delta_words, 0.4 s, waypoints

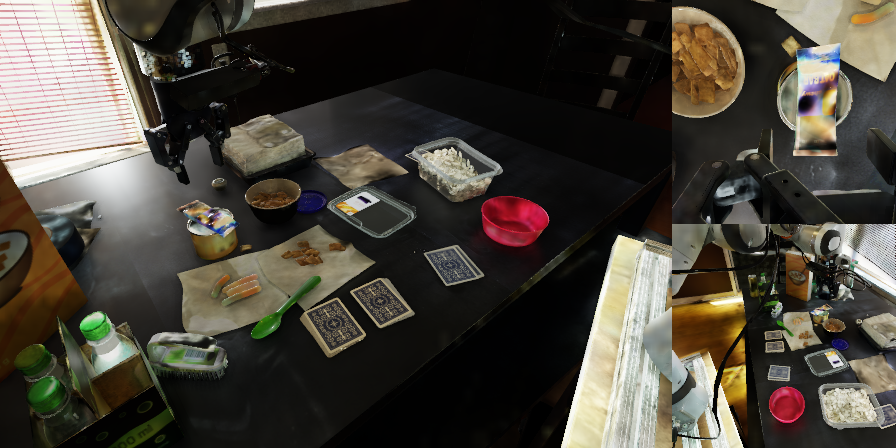R -242 322 588, 0 100 0, -57 0 -82, 71. Camera 486, -2 60 80, 100 3 0

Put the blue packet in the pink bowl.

R left 7 down 89 near 7 ccw 1 close 1
